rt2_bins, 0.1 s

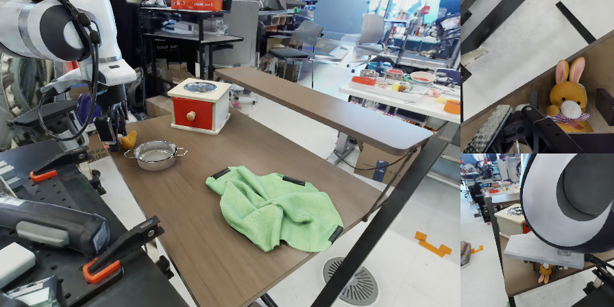R 448 242 14, 0 -1 -100, 62 79 0, 64. Camera 263 -374 355, 58 62 -53, 74 -67 4

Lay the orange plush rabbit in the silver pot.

0 128 128 128 128 128 128 70
